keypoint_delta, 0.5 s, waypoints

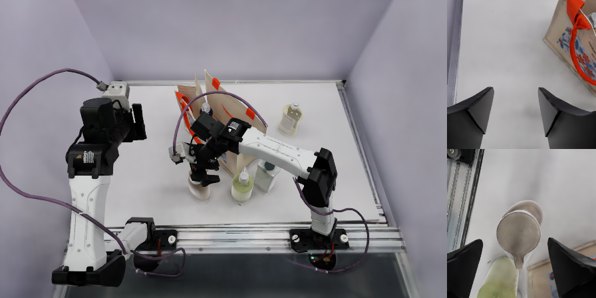R -78 777 350, -58 79 -21, -30 4 95, 82. L -272 617 434, -2 51 86, 100 0 3, 57. Camera 961, 0 87 50, 100 0 0

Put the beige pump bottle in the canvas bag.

R485525496485502528502495487 L500500500504500500495500500
